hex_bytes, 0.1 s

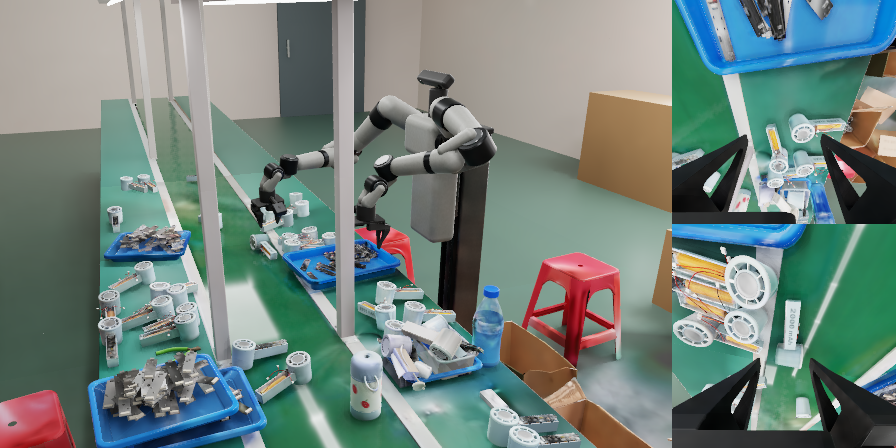R -239 718 1983, -1 99 14, -85 7 -53, 61. L 86 675 1649, -2 100 -1, 94 3 35, 89. Camera 839, 0 34 94, 100 0 0

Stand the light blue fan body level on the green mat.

80381E81E7FA7F07FA53380080080080080080000B
